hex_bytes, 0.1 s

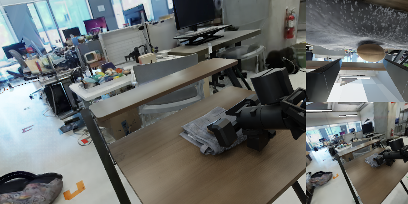R 135 314 500, -54 37 75, -80 5 -60, 84. Camera 372, -8 40 91, 98 21 0

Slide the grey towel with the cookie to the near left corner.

8038068107FF85A801001
